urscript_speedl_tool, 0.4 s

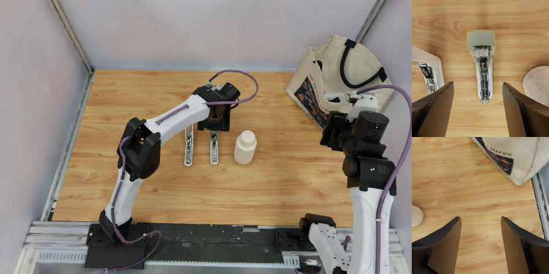R 362 674 410, 14 51 85, 99 1 -17, 50. L 20 860 537, 0 91 42, 100 2 -4, 58. Camera 970, -1 86 50, 100 1 0

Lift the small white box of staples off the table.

speedl(in_tool([0.000, 0.000, 0.000, 0.00, 0.00, 0.00]), a=5) # right
rq_move(116) # right
speedl(in_tool([-0.107, -0.078, -0.038, 0.06, -0.14, -0.23]), a=5) # left
rq_move(95) # left
